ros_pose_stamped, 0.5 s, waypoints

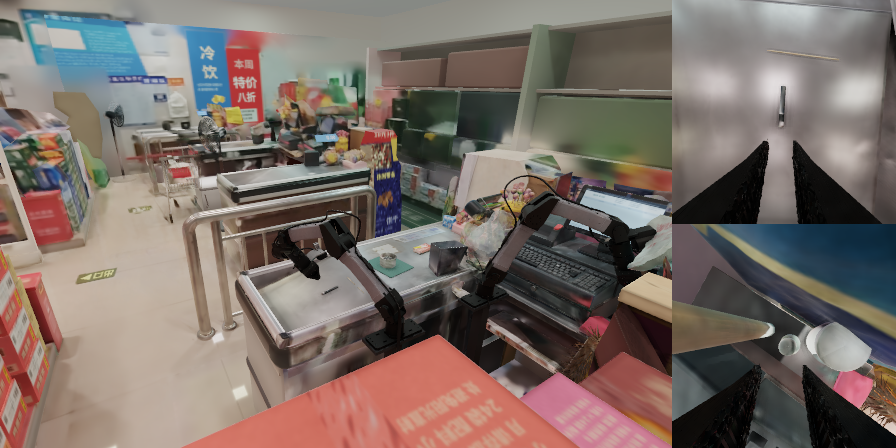R -343 -553 164, -29 -35 -89, -53 83 -15, 45. L 423 312 74, 1 -58 -81, -100 -4 2, 28. Camera -743 891 836, 80 -47 -37, -50 -87 0
right_pose: {position: {x: -0.3425, y: -0.5526, z: 0.1640}, orientation: {x: 0.258, y: -0.938, z: 0.131, w: 0.192}}
right_gripper: {position: 0.0454}
left_pose: {position: {x: 0.4228, y: 0.3125, z: 0.0739}, orientation: {x: 0.689, y: -0.656, z: 0.216, w: 0.219}}
left_gripper: {position: 0.0275}

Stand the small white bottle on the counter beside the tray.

right_pose: {position: {x: -0.3637, y: -0.5635, z: 0.1228}, orientation: {x: 0.260, y: -0.939, z: 0.128, w: 0.188}}
right_gripper: {position: 0.0455}
left_pose: {position: {x: 0.4228, y: 0.3122, z: 0.0742}, orientation: {x: 0.689, y: -0.656, z: 0.216, w: 0.220}}
left_gripper: {position: 0.0286}
